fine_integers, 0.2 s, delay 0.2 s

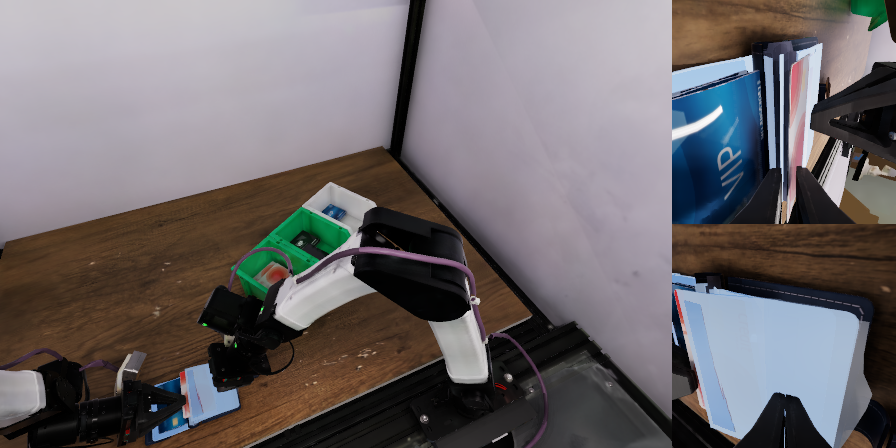R 197 93 19, 0 57 -82, 0 -82 -57, 0. L 194 170 27, -1 -89 -45, 0 -45 89, 6. Camera -117 0 707, 64 -27 -72, -39 -92 0
19713,9319,1923,-25375,-79,37,0,19422,16971,2683,20389,-71,-43,637

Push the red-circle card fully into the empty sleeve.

19727,9331,1926,-25374,-79,17,0,19374,16966,2758,20384,-81,-7,0
